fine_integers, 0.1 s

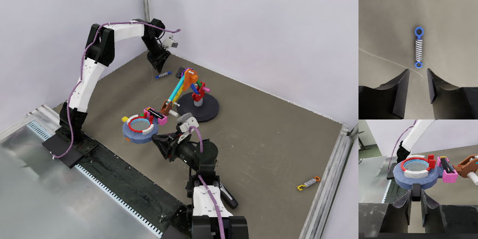R 104 -60 185, 6 99 12, 99 -4 -14, 16. L 532 316 59, 38 -13 -92, -32 -95 0, 35. Camera -230 -399 776, 54 42 -73, 60 -80 -1
10431,-6006,18528,-12186,-9920,-11949,1614,53163,31565,5893,29759,-4849,6139,3494

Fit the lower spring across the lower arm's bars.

10425,-6005,18525,-12186,-9922,-11944,0,53773,31302,6271,29498,-5179,6519,3500
